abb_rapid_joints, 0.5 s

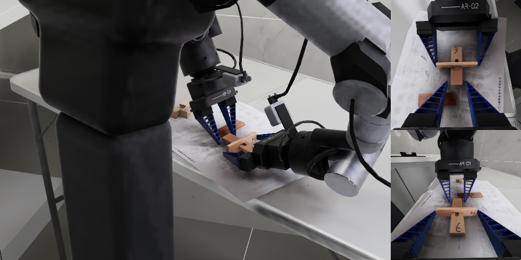R joints -42 -46 91 -61 -9 -56 -64, 268 -50 17, 5 98 -21, 100 -5 1, 103. L joints -26 30 -40 -103 52 72 134, 275 1 16, -3 -53 -85, -100 5 0, 46. Camera -636 -734 643, 66 60 -46, 67 -74 0
T_ROB_R: MoveAbsJ [-42.1,-45.6,90.7,-60.7,-9.2,-56.0,-63.7], vmax, fine, tool0;
T_ROB_R: g_MoveTo 103.2;
T_ROB_L: MoveAbsJ [-26.1,29.9,-40.1,-103.4,52.4,72.1,134.4], vmax, fine, tool0;
T_ROB_L: g_MoveTo 45.5;

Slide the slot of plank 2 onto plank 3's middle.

T_ROB_R: MoveAbsJ [-42.3,-49.7,90.8,-63.8,-9.2,-56.9,-63.5], vmax, fine, tool0;
T_ROB_R: g_MoveTo 103.4;
T_ROB_L: MoveAbsJ [-26.4,32.2,-38.4,-107.7,54.2,74.8,132.7], vmax, fine, tool0;
T_ROB_L: g_MoveTo 46.0;
